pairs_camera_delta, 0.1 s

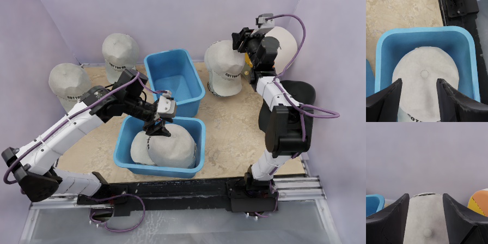R 229 -354 819, -24 -90 36, 96 -16 23, 46. L -44 18 683, 82 36 44, -14 88 -46, 46. Camera 893, -1 -50 -87

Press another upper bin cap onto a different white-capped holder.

R: position x=+0 y=+0 z=+0 rotation rx=+0.1 ry=+0.0 rz=+0.0 | L: position x=+14 y=+19 z=+21 rotation rx=-2.0 ry=+0.7 rz=+3.1 grip=+1
